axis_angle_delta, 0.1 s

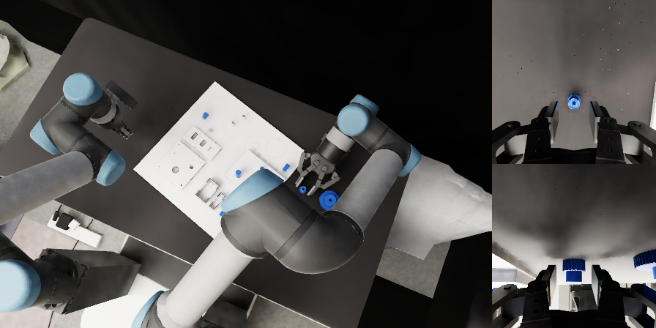R 533 -317 22, -83 21 -51, -25 -97 0, 34. L 471 259 53, 0 0 -100, -30 -96 0, 30. Camera 269 -231 1130, 22 9 -97, 39 -92 0

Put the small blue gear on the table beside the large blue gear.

right position: -0.1 0.0 0.8; rotation: -0.26 -0.96 -0.07 7.3; gripper: 3.4
left position: 0.0 0.0 0.0; rotation: 0.65 -0.60 0.46 0.1; gripper: 3.0
